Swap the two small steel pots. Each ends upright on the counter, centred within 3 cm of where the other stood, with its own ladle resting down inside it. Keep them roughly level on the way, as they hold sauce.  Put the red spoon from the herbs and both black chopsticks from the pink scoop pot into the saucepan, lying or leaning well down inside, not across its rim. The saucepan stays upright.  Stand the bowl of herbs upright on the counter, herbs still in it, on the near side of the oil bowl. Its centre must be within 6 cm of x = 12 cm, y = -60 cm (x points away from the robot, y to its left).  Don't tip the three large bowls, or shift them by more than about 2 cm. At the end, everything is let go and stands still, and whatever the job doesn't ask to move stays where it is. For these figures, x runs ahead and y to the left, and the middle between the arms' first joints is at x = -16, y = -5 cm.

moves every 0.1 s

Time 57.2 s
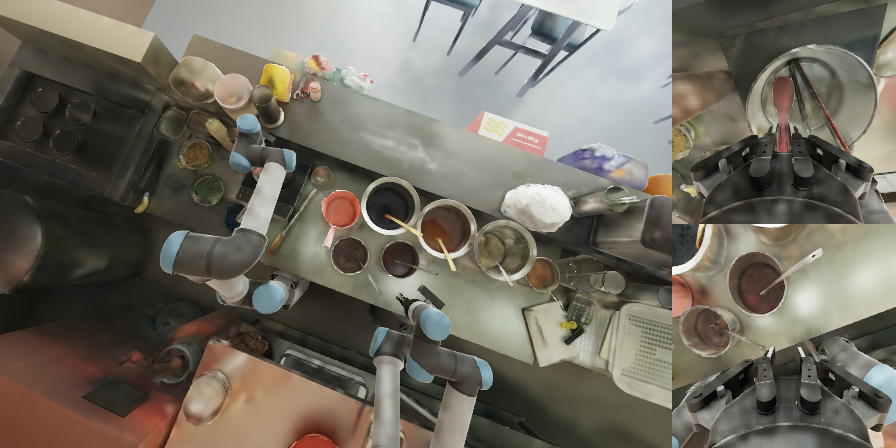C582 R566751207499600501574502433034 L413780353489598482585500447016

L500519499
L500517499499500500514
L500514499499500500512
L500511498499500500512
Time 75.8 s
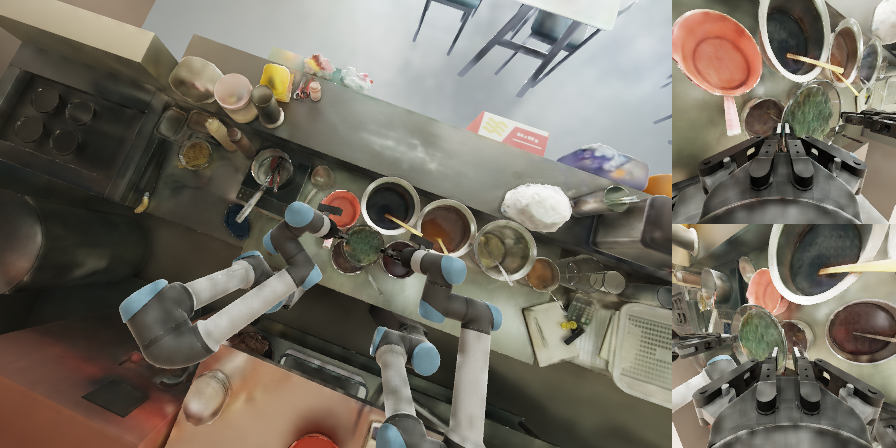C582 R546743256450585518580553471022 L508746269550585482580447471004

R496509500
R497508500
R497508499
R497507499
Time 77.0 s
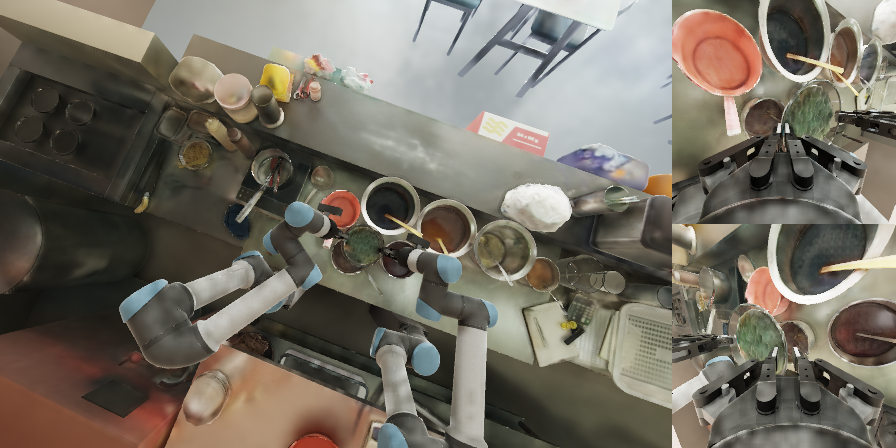C582 R544745256450585518580553471022 L508746269550585482580447471004

R498507499
R498506499499500500493
R499505499499500500493
R499505499499500500489
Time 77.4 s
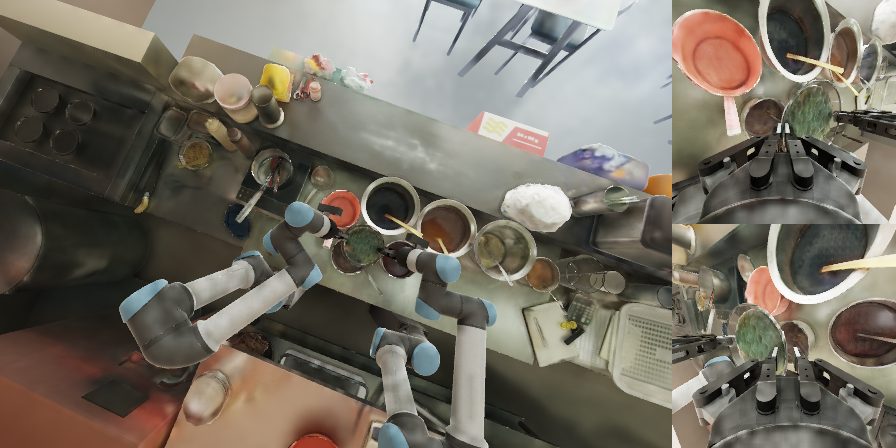C582 R544746256450585518580553471019 L508746269550585482580447471004

R499504498499500500489
R499504498499500500492
R500503498500500500493
R500503499500500500493
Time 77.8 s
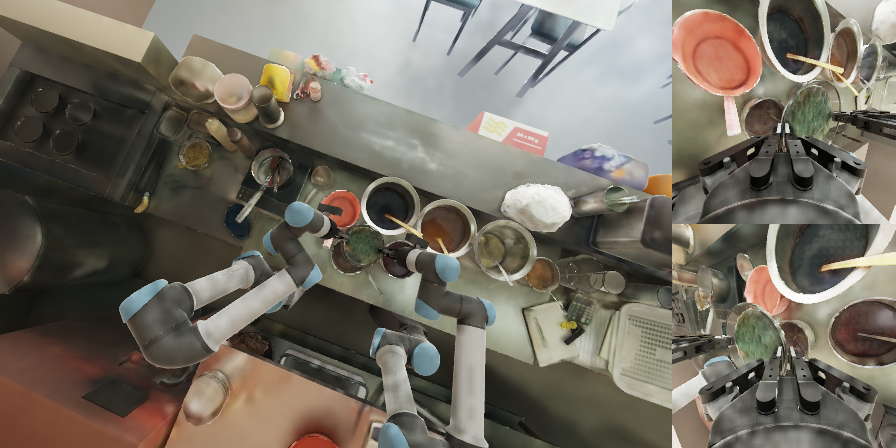C582 R544747256450585517580553471010 L508746269550585482580447471004

R500502499500500500494
R500501500500500500491
R500500500500500500492
R501500500500500500494
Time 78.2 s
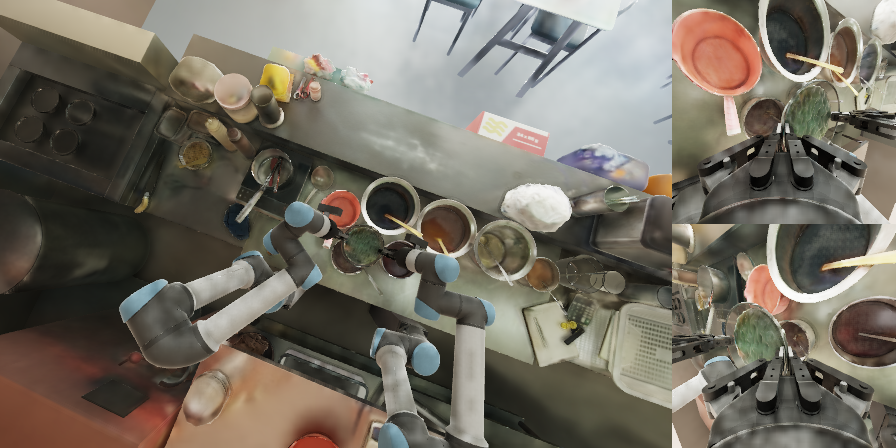C582 R543747256450585517580553471004 L508746268550585482580447471004

R501500500500501500495
hold
hold
hold
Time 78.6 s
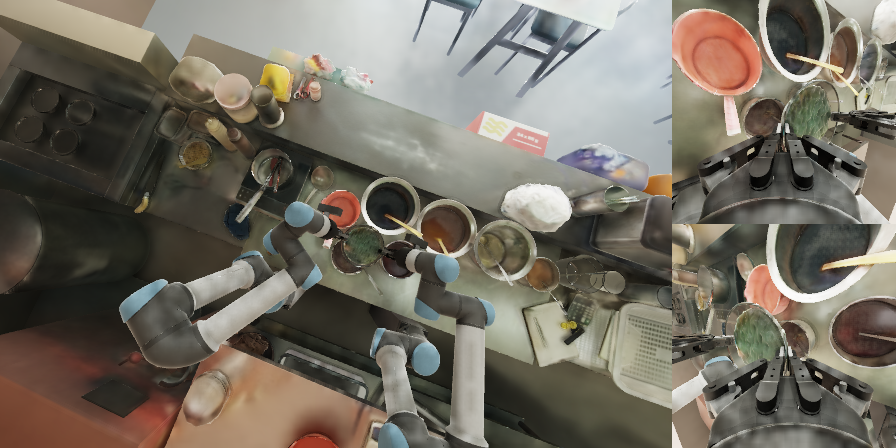C582 R543747256450585517580553471004 L508746269550585482580447471004

hold
hold
hold
R502499500
R502499500
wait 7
R502499500 L500501500500500500521
R502499500 L500501500500500500521
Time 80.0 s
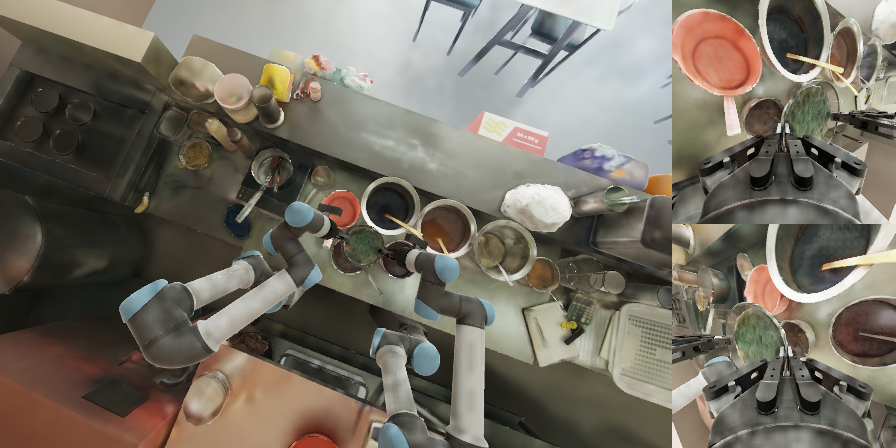C582 R543747256450585518580553471004 L508746269550585482580447471004

R502499500 L500500500500500500521
R502499500 L500500500500500500521
L500500500500500500515
hold
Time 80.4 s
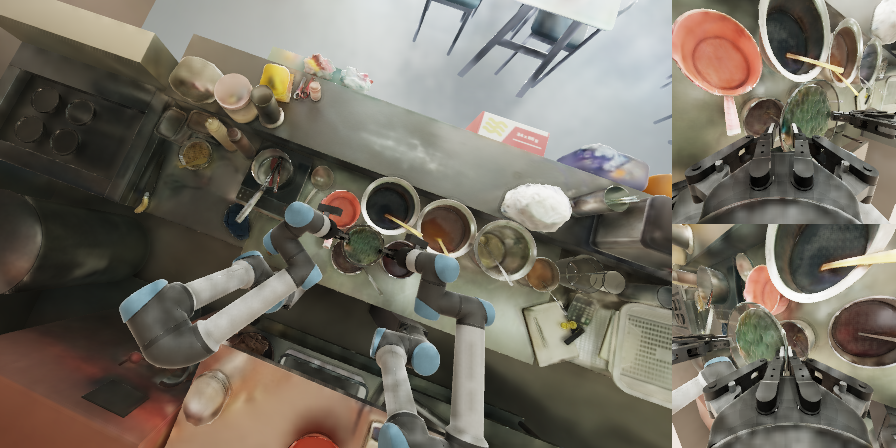C582 R544748256450585518580553471003 L508746269550585482580447471025

hold
hold
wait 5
L496493502500500500515
L491486503500500500515
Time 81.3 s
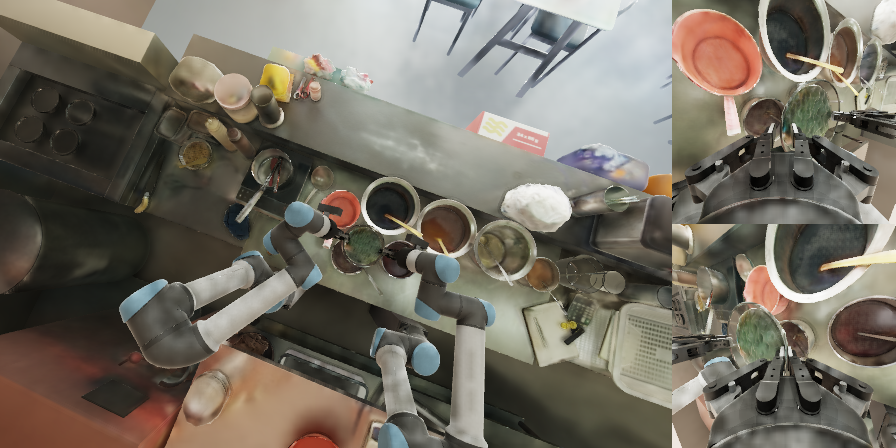C582 R544747256450585518580553470003 L508746269550585482580447471025

L487479505500500500515
L484474506500500500515
L487478505500500500507
L491484503
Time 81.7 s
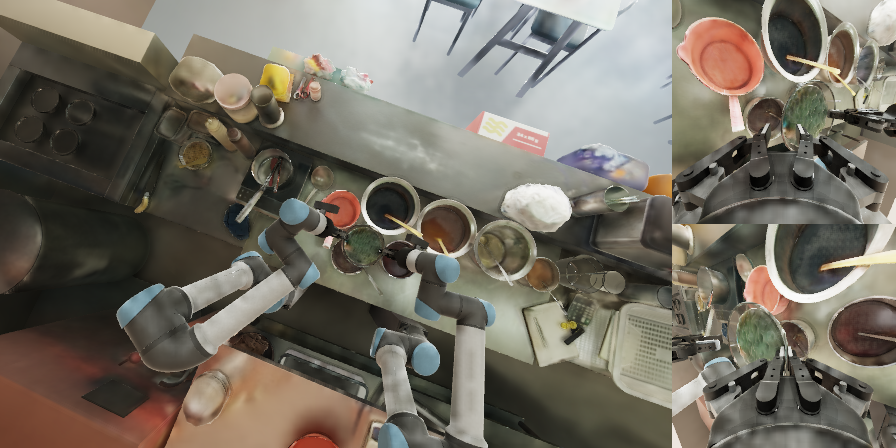C582 R544747256450585518580553471003 L505741270550585482580447471040

L495490502
L497495501
L498497500
hold
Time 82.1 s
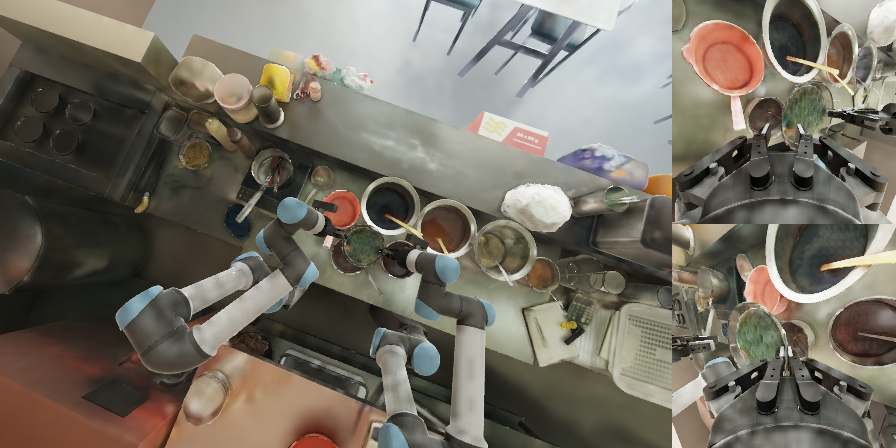C582 R544747256450585518580553471003 L504739270550585482580447471040

hold
hold
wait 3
R504501500
R516502501500500499496
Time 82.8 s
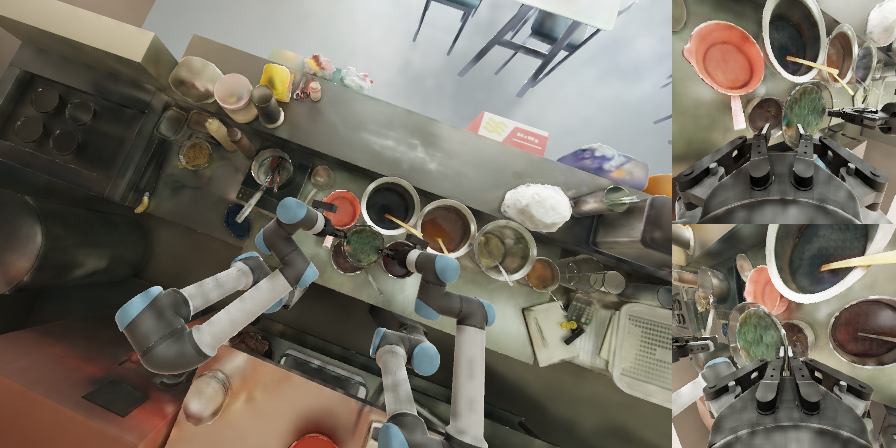C582 R544747256450585518580553471003 L503739270550585482580447471040

R534503502500500497496
R557505501499501495496
R579505498499502494496
R599506492498502493496
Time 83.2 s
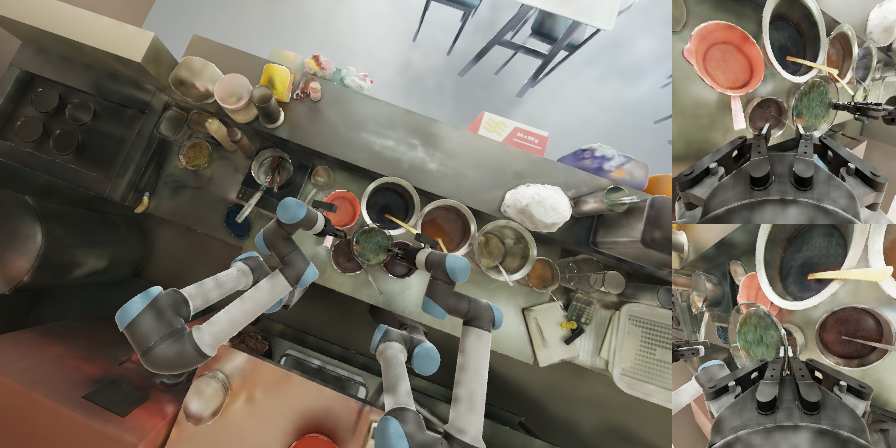C582 R556748257453586518581550470003 L503739270550585482580447471040

R613506482498502493496
R623505470497501494496
R626503457496501495496
R597502462497500497496
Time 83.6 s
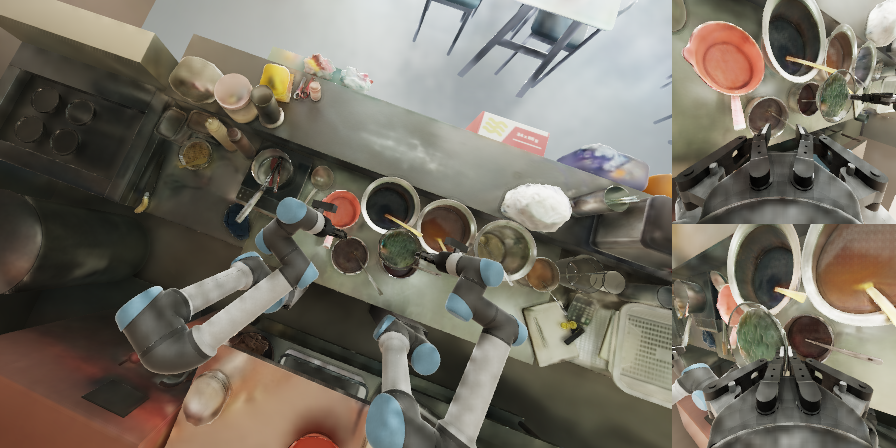C582 R584750252458589517583545468003 L503739270550585482580447471040

R593500451497500499496
R588498442
R587496431498499502496
R583493422499499504496
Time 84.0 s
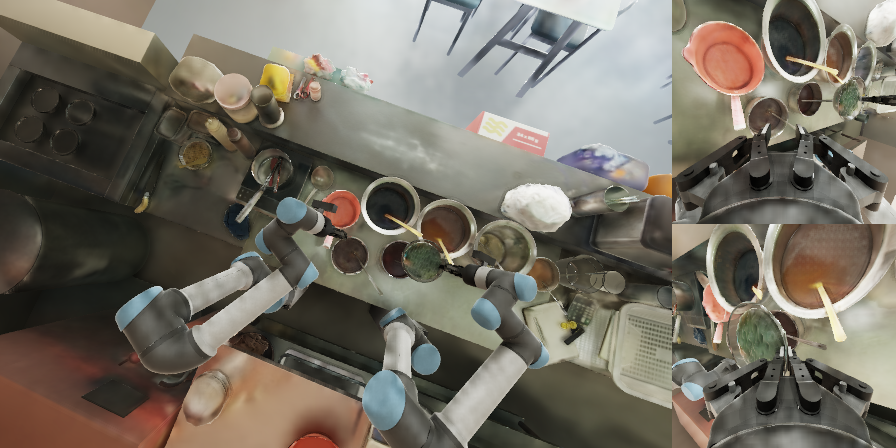C582 R606750239458590515584544468003 L503739270550585482580447471040

R573491418500499505496
R560490419502499506496
R546489424503499507496
R534489433504499507496
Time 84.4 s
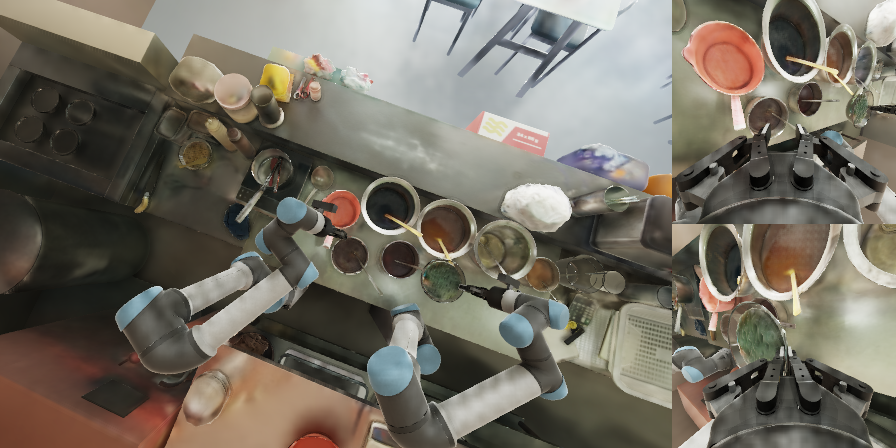C582 R622747220454587515582548469003 L503739270550585482580447471040

R523490445504499506496
R515492459503499504496
R508494473502500503496
R504496484
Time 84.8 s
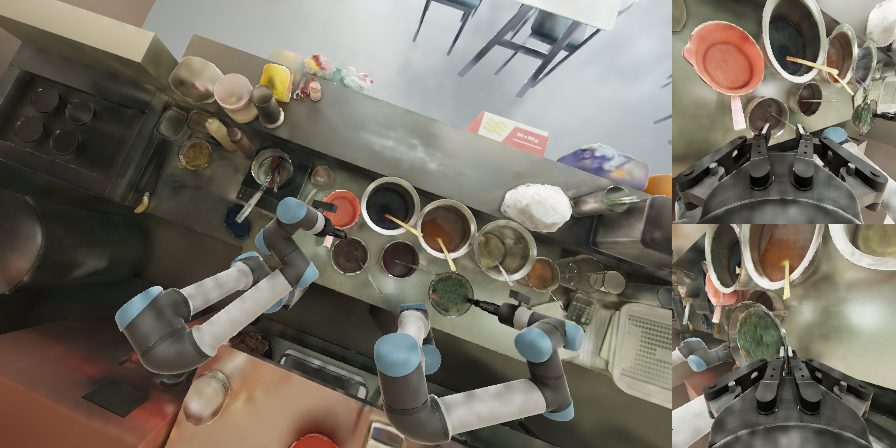C582 R627746210450585517580553471003 L503739270550585482580447471040

R501498492
R500499496
R500499497
hold
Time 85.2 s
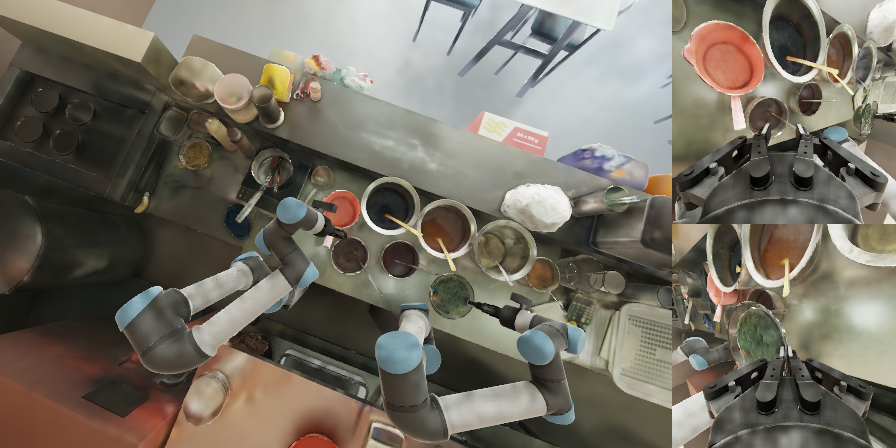C582 R627745208450585518579553471003 L503739270550585482580447471040

hold
hold
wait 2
R507505500
R527516499
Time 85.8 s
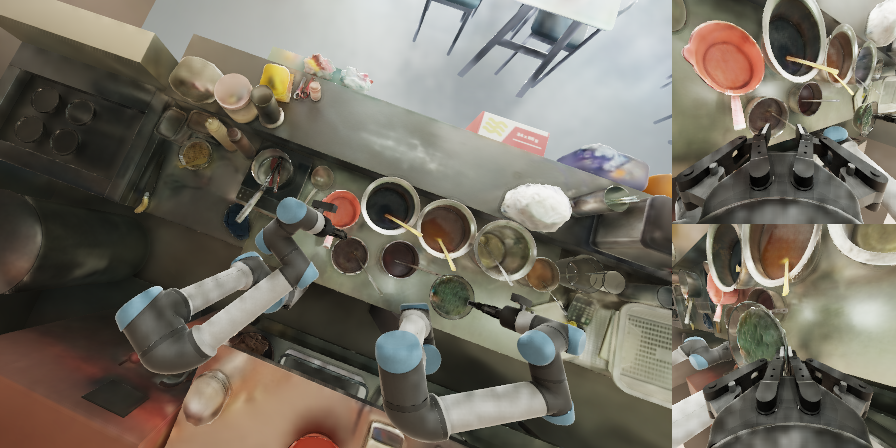C582 R628745208450585518579553471003 L503739270550585482580447471040

R555534495
R585558489
R608582481
R589571482
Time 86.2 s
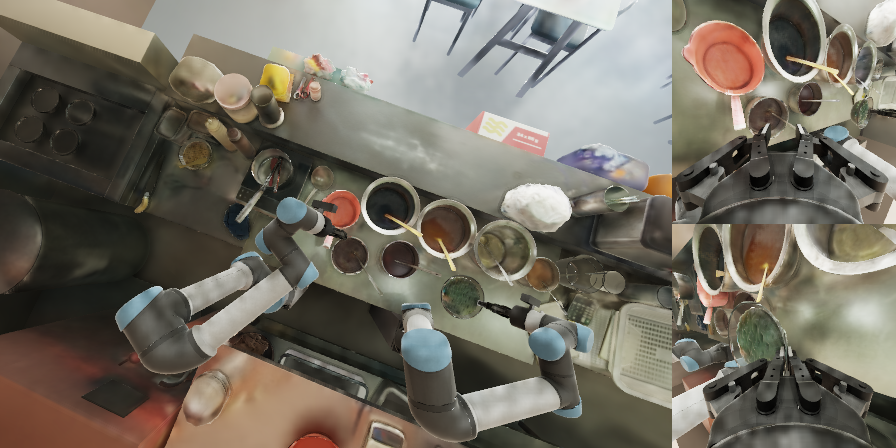C582 R645756206450585518579553471003 L503739270550585482580447471040

R593586476
R590598470
R570580475
R566588472
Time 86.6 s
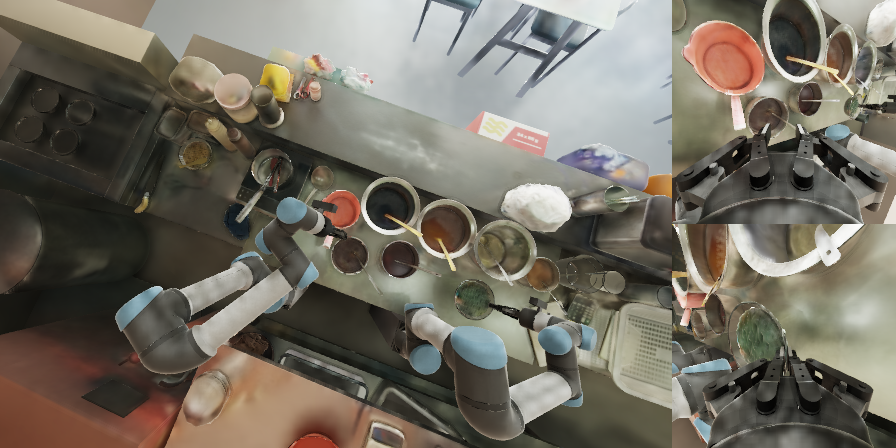C582 R666777200450585518579553471003 L503739270550585482580447471040

R556584473
R544572476
R530553483
R518534489
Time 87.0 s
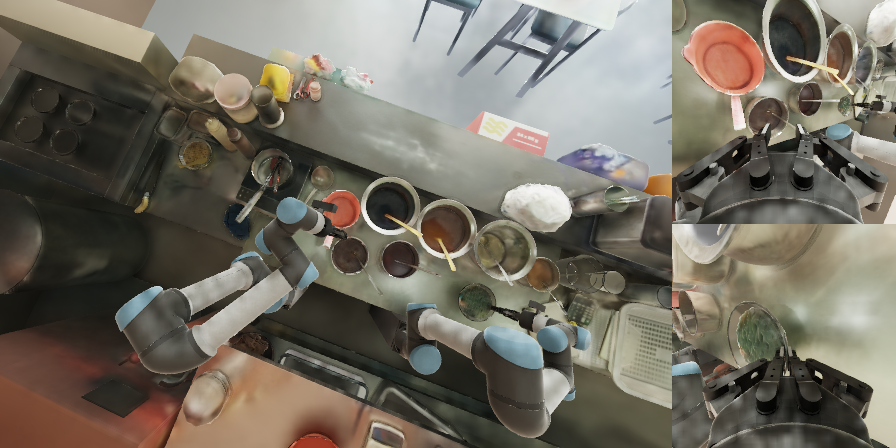C582 R677793194450585518579553471003 L503739270550585482580447471040

R509519494
R504510497
R502505499
R501503499
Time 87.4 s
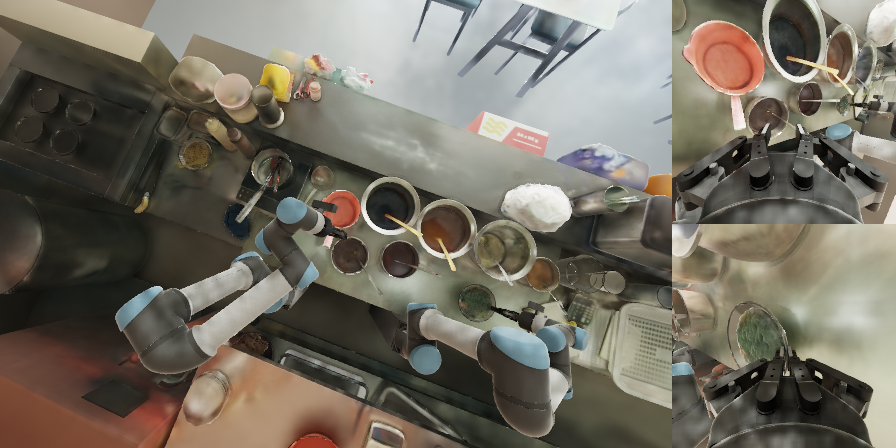C582 R679797193450585518579553471003 L503739270550585482580447471040

R501502500
hold
hold
hold
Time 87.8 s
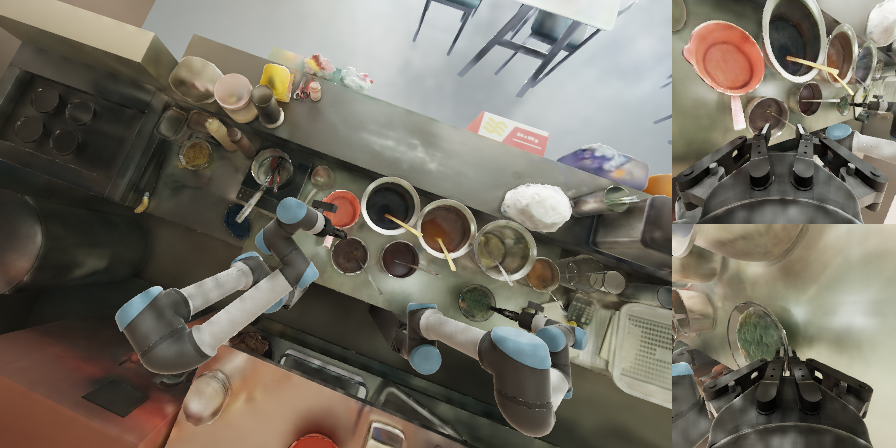C582 R679797193450585518579553471003 L503739270550585482580447471040

R501505500
R503511500
R505516500
R504517500
R502516500
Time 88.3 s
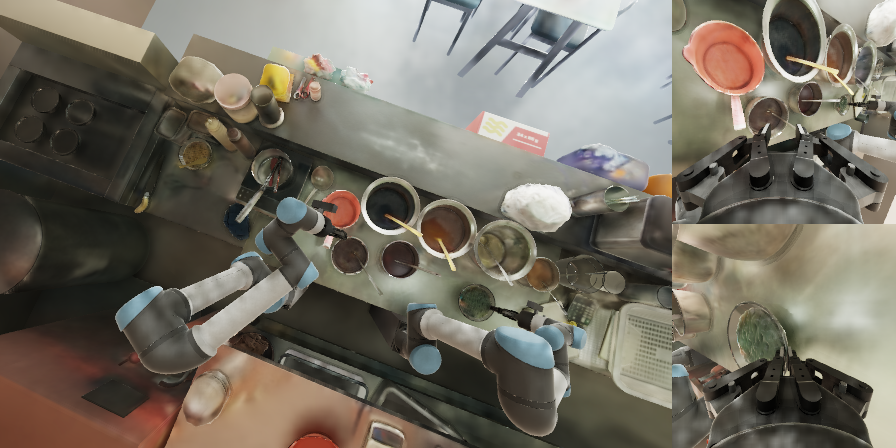C582 R681800193450585518580553471003 L503739270550585482580447471040

R500512500500500500526
R499508500500500500526
R498505501500500500526
R498502501500500500526
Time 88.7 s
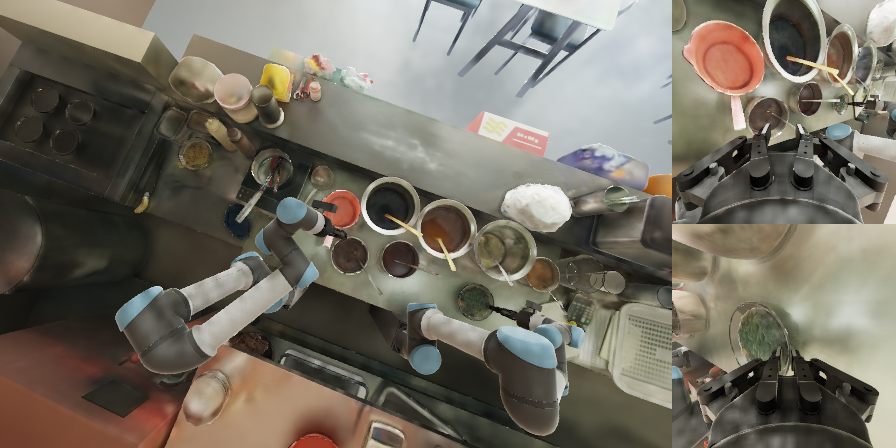C582 R681802193450585518580553471021 L503739270550585482580447471040

R497501501500500500516
R497501500
R498500500
R499500500
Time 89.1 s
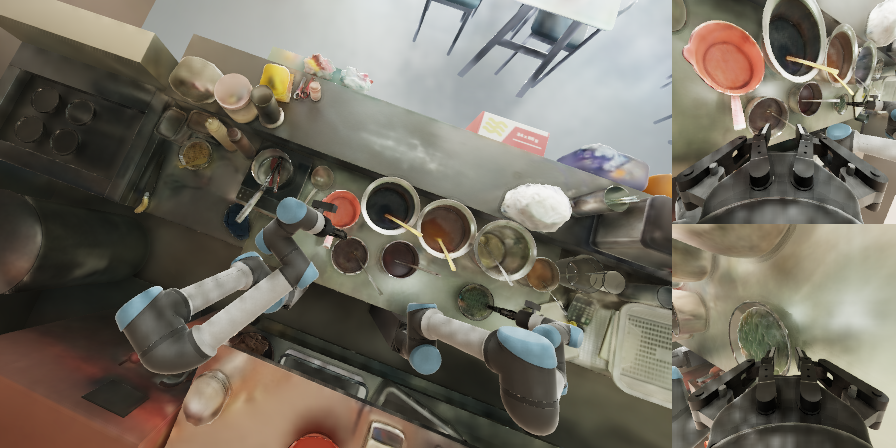C582 R680803193450585518580553471029 L503739270550585482580447471040

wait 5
R507488498
R513476496
R515457495500500500510
R515441494500500500510
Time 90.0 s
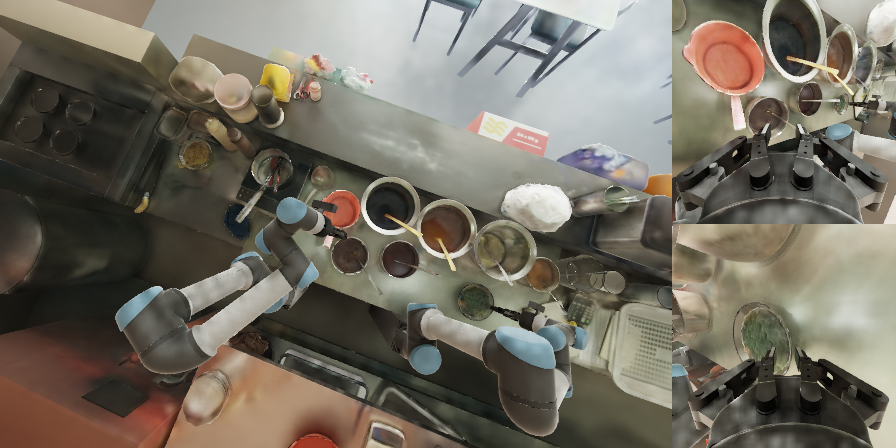C582 R682798193450585518580553471029 L503739270550585482580447471040

R512429495500500500510
R508422497500500500510
R505425498
R502430499
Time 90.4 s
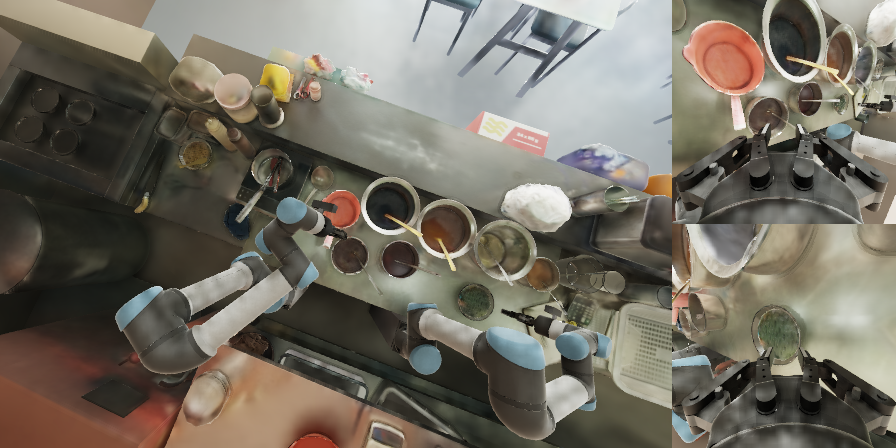C582 R685781192450585518580553471039 L503739270550585482580447471040

R501449499
R501466499
R501481499
R501490499
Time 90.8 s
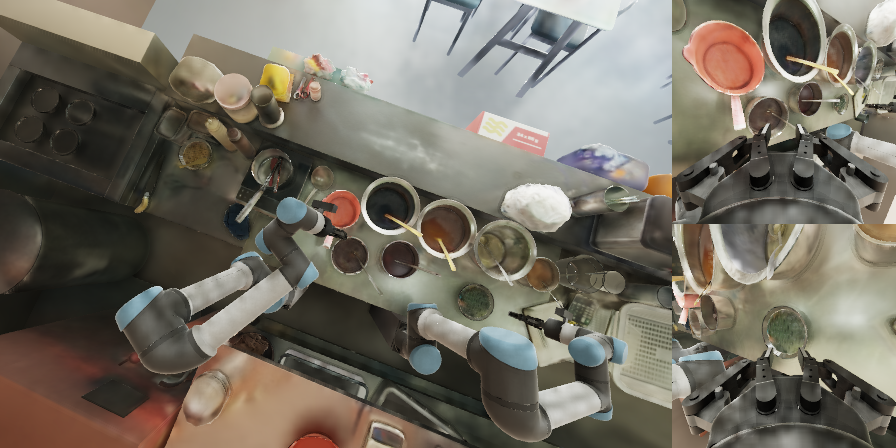C582 R685771192450585518580553471039 L503739270550585482580447471040

R501495499
R501497499
R501498499
hold
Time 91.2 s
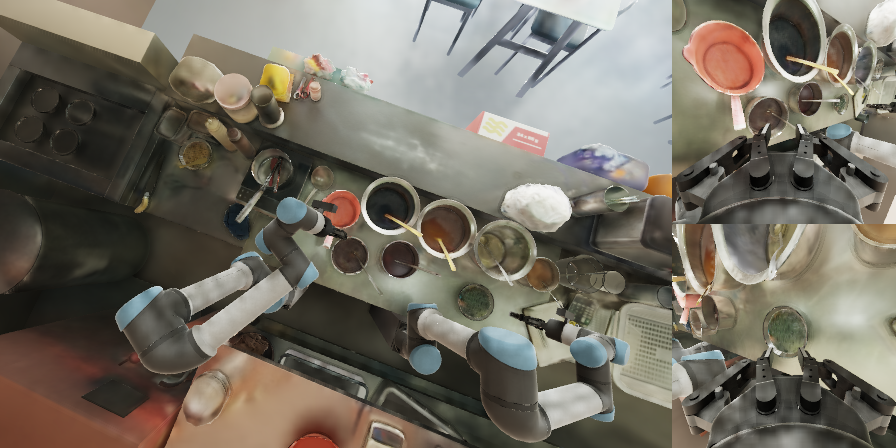C582 R685770192450585518580553471039 L503739270550585482580447471040

hold
hold
hold
hold
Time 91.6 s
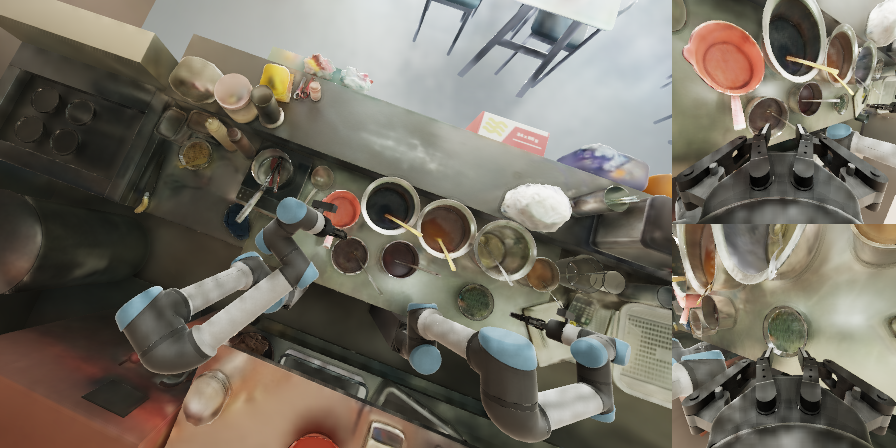C582 R685770192450585518580553471039 L503739270550585482580447471040

hold
hold
hold
hold
